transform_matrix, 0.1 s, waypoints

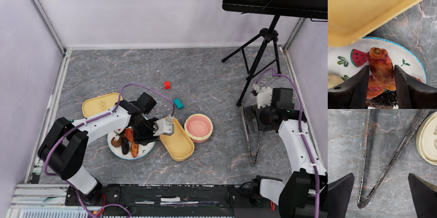R 254 -330 99, 50 5 -87, 22 -97 7, 84. L 219 114 39, -1 -33 -94, -100 -3 2, 36. Camera -169 7 969, 49 3 -87, 1 -100 -3
right matrix: 0.840 0.220 0.497 0.254 0.224 -0.973 0.052 -0.330 0.495 0.067 -0.866 0.099; gripper: 0.084
left matrix: 0.033 -0.999 -0.014 0.219 -0.943 -0.026 -0.331 0.114 0.331 0.024 -0.943 0.039; gripper: 0.036

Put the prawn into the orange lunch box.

left matrix: 0.015 -1.000 0.009 0.218 -0.939 -0.017 -0.344 0.096 0.344 -0.003 -0.939 0.110; gripper: 0.000
